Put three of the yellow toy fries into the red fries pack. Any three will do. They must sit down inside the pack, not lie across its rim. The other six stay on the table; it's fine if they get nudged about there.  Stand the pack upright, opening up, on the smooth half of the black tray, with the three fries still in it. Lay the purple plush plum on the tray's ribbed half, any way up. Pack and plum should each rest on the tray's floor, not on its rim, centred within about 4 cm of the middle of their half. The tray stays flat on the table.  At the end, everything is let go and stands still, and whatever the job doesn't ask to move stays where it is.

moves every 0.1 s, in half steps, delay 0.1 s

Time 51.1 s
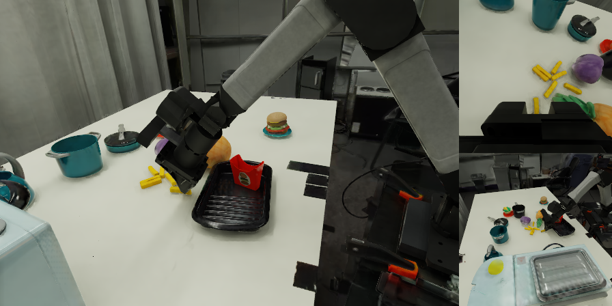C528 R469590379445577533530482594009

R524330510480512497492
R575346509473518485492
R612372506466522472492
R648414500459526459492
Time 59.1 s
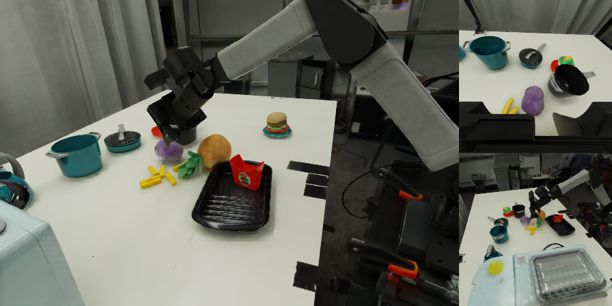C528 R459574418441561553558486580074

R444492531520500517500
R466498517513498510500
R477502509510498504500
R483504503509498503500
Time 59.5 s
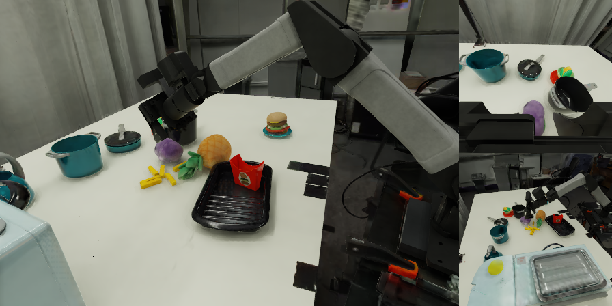C528 R452573422437553557559485579074

R484500504509498503500
R486500503509498503500
R486500503507498501500
R487502501506498503500
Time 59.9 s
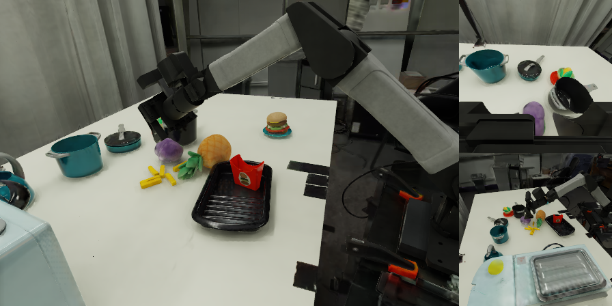C528 R451573423437552558559484579074

R490502499
R496500499
hold
R503502500
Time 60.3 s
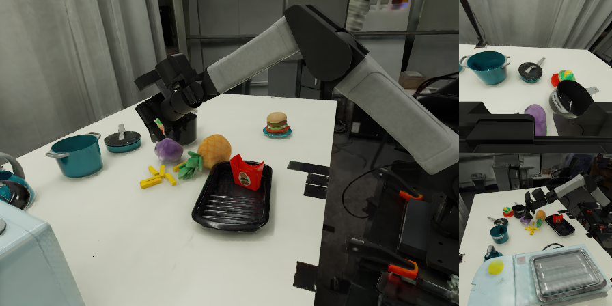C528 R450573423435549558559483579074

R504506499
R504506499
R504506499
R504506499
R504506499
R504506499
R504506499
R504506499
R504506499
R504506499
R504506499
R504506499
R503504500
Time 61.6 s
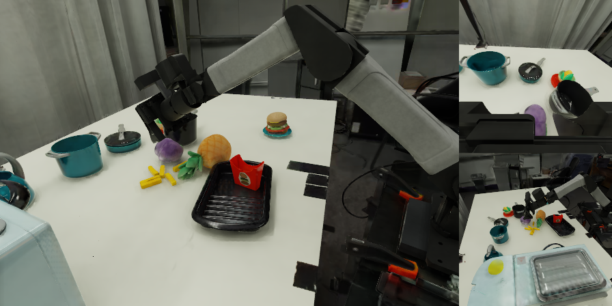C528 R450573423435549558559483579074

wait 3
R503514500499500496500
R506532497497500494500
R508550497494500492500
R511568494494500489500
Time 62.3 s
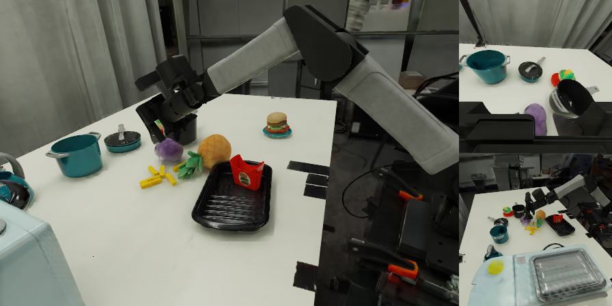C528 R450574423436550558559483579074

R511576494493500487500
R513574493493500487500
R508560494494500489500
R507548496496500493500
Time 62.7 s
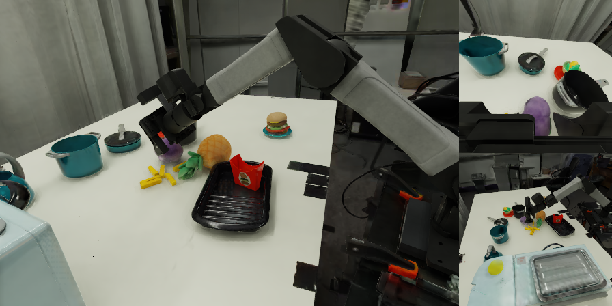C528 R451583422438555557558483580074

R507538496496500493500
R506532497497500494500
R504524499
R504520499
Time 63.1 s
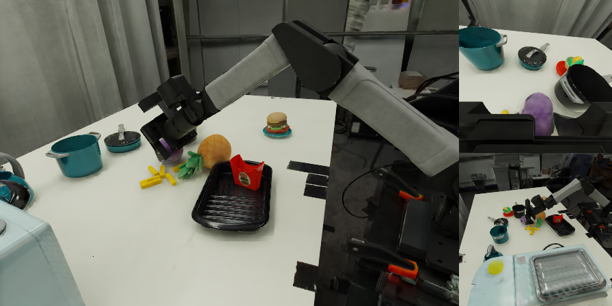C528 R452587422439557556557482580074

R503516497
R503516497
R503514497
R504514499
R504514499497500497460
R501512499499500499460
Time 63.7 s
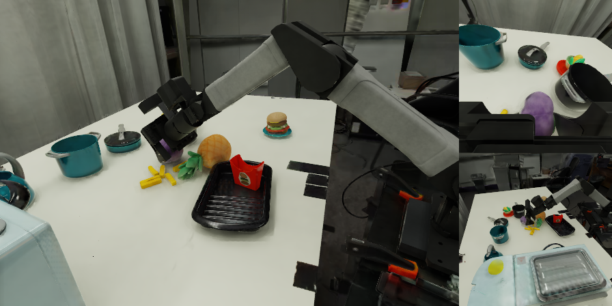C528 R452588421440557556557482580074

R501508499499500499470
R501506499499500499476
R501504499499500499476
R501504499499500499476
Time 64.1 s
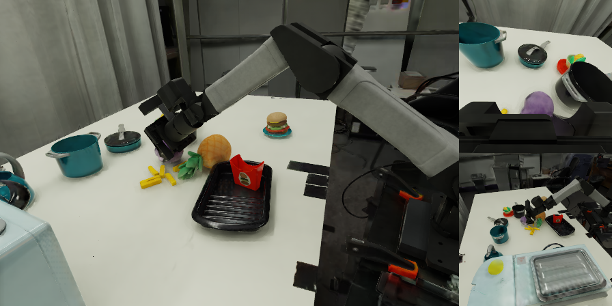C528 R452589421440558556557482580055

R500480500501500501490
R499458501503500506490
R494408503507500513490
R492360506511500520490
R493312501516500527490
R490268499519500532490
R511266466514500534490
R532288433510502530490
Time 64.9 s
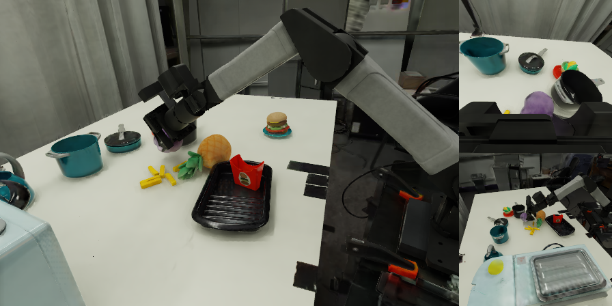C528 R453576421437553557558483580054

R563352391500504523490
R570402367494506523490
R580448357489510523490
R580464362487514524490
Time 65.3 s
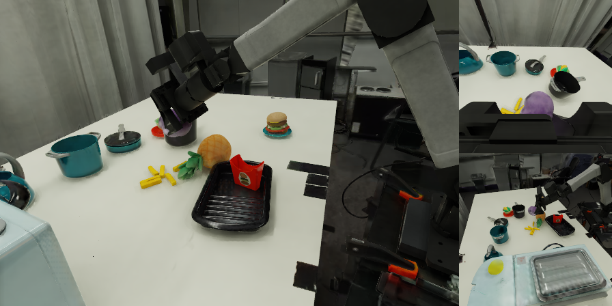C528 R465563404436553556559486580054

R576468375487518530490
R570464384489518534490
R562468395490516535490
R554476402492514534490
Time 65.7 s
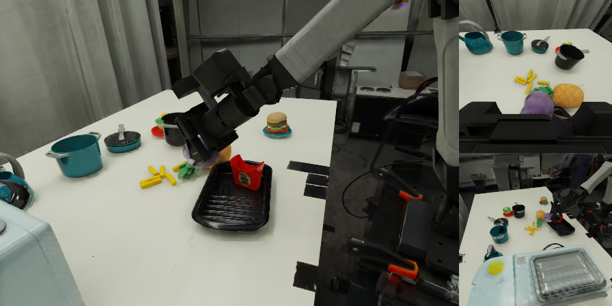C528 R483572380440560553562493578054

R543486416493512530490
R536494426495510525490
R521500450494508520490
R510504467496508516490
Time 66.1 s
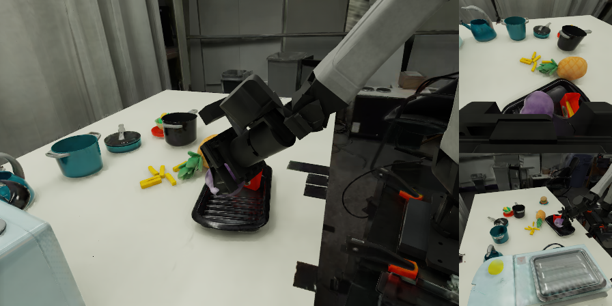C528 R495580364442563551564496577054

R497500486499508513490
R490506493500508511490
R489508497500506508490
R490510499500504506490
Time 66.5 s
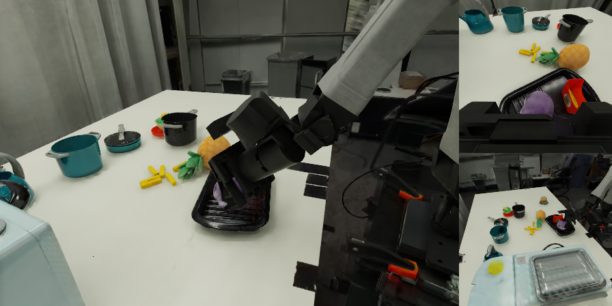C528 R498586361445565552566496575054

R487494499500502508490
R486486500501502510490
R487484499501502510490
R486484497501502510490
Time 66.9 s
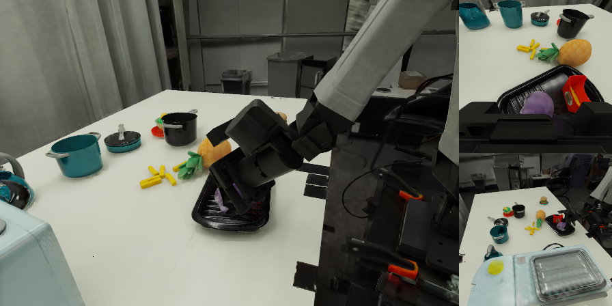C528 R499588361446566552566496575054

R487484496500502508490
R487484496500502508490
R489484497500500508490
R489484497500500508490
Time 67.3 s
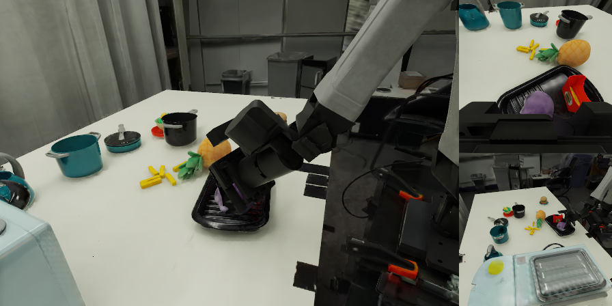C528 R498588361446565553567496574054

R490486499499500507490
R493488499500500506490
R494488500
R494490500
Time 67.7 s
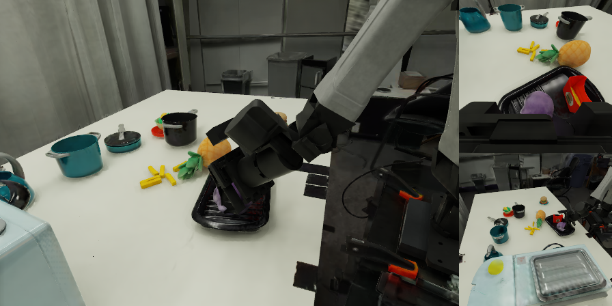C528 R498587361445564553567497574054

R496490501
R497490500
R497490500
R497492500
hold
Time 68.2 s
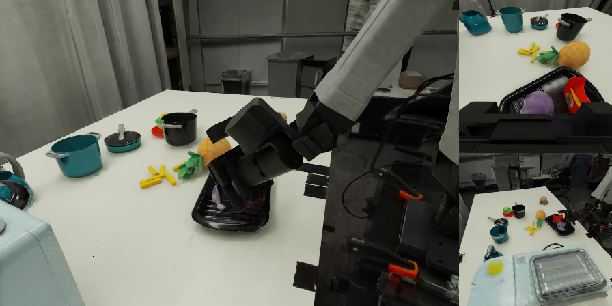C528 R497586361444564553567498574054

hold
hold
R500500500500498500521
R500500500500498500521
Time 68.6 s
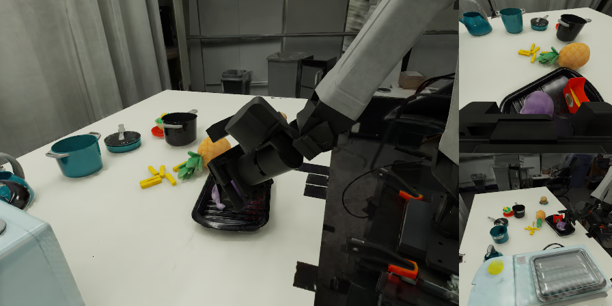C528 R497586361444563553567498574055

R500500500500498500519
hold
hold
hold
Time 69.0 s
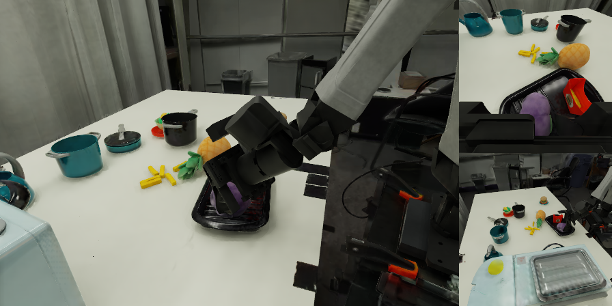C528 R497586361444563553567498574075

R501488499500500503500
R503472500500500508500
R500442500503500517500
R500420500503500523500
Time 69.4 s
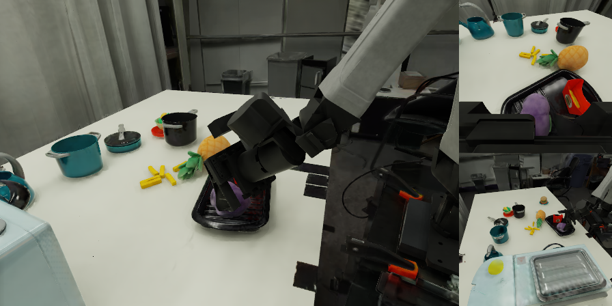C528 R497584361442562553567499574074

R499410501503500528500
R500408500503500528500
R503436500503500520500
R503458500501500513500
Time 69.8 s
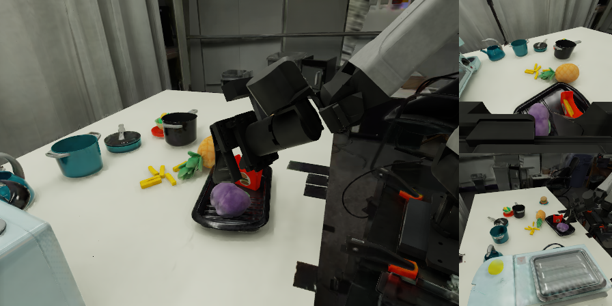C528 R496566361432549555566510574074

R506488500
R506506500
R506512500
R506512500
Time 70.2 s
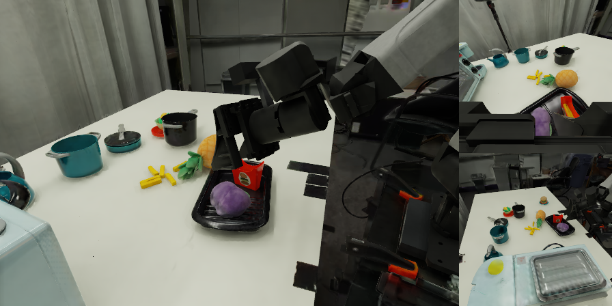C528 R496561361429545555566513574074

R506512500
R504512501
R504512501
R504510501
R504510501
R503508500
R501508501
R501508501
R503508500
R503508500
R503508500
R503508500
R503506500
R503506500
R503504500
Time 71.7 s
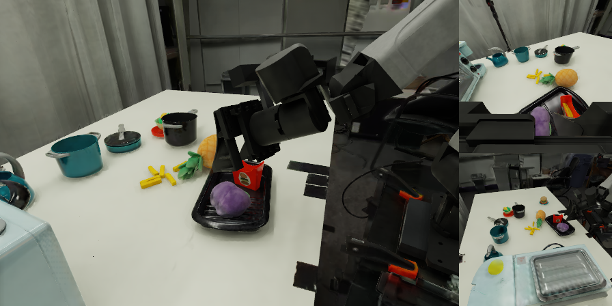C528 R496562361430545555566513574074

R503504500
hold
hold
hold
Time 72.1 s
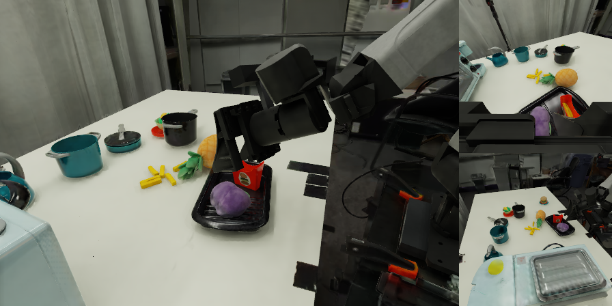C528 R496562361430545555566513574074

hold
hold
hold
hold
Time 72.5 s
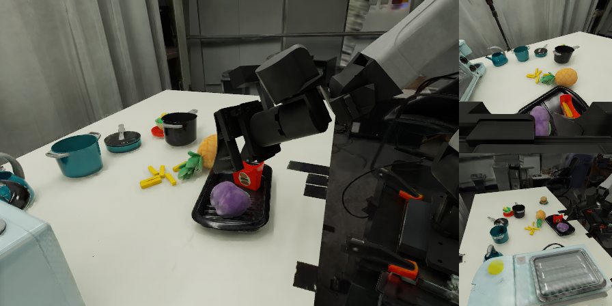C528 R496563361430546555566512574074

hold
hold
hold
hold
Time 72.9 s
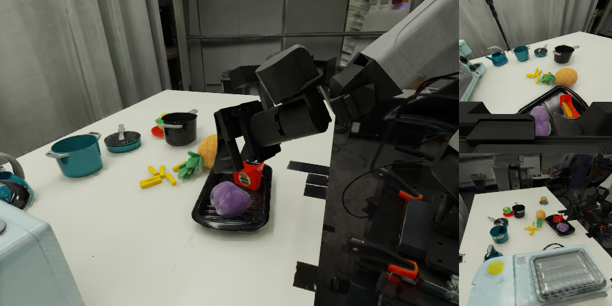C528 R496563361430546555566512574074

done
